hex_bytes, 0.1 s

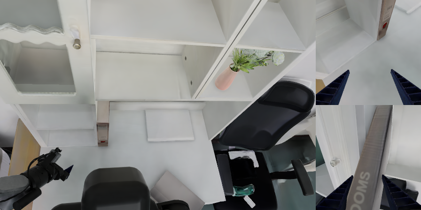R 364 1240 97, -9 40 91, -4 -92 40, 63. L -218 1112 303, 42 64 64, 84 1 -55, 89. Camera 1257, 18 84 50, 98 -21 0

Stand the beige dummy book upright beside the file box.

7F48747CA800800800C7580080080080080080024B
